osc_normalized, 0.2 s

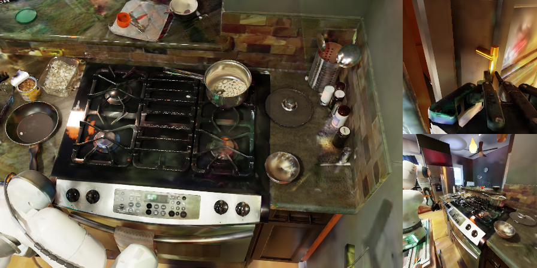R 279 522 75, 74 23 -63, -64 -3 -77, 10. Camera -189 -244 1551, 53 8 -85, 13 -99 -1

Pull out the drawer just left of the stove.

[-0.169, -0.009, 0.001, 0.007, 0.051, 0.019, 0.99]
